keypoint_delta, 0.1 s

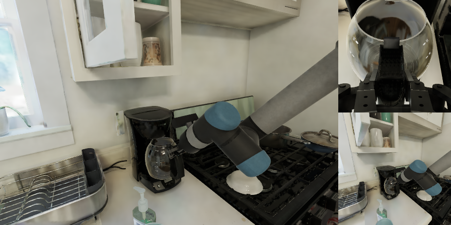R 11 299 564, -42 67 61, 83 0 56, 27. Camera 485, -1 24 97, 100 4 0

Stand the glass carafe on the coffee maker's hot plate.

R491500515521500515478500485
